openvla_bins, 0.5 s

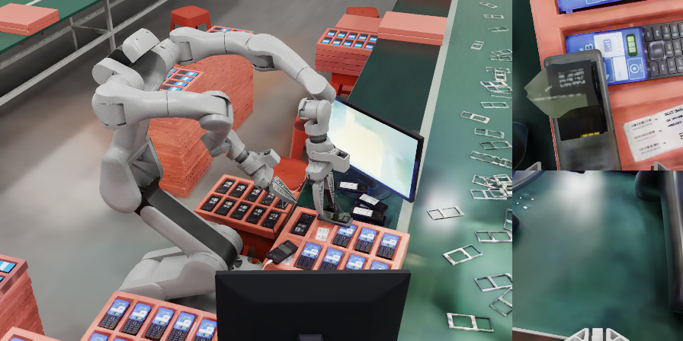R 129 107 2052, 72 64 27, -18 55 -82, 7. L 226 111 1828, 14 87 48, -55 47 -69, 63. Camera 1266, 0 -83 -56

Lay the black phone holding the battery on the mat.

128 128 128 128 128 128 0 134 128 128 128 104 112 137
